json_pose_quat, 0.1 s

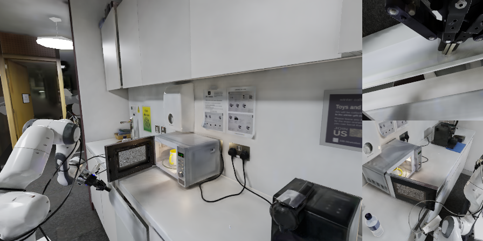R 533 309 -86, 59 -52 -62, 61 79 -8, 0. Camera -89 -780 556, 80 58 -15, 59 -81 -2
{"arm": {"position": [0.533, 0.309, -0.086], "rotation": [0.399, 0.276, 0.857, -0.176], "gripper": 0.000}}

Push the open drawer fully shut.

{"arm": {"position": [0.565, 0.314, -0.088], "rotation": [0.420, 0.262, 0.848, -0.188]}}
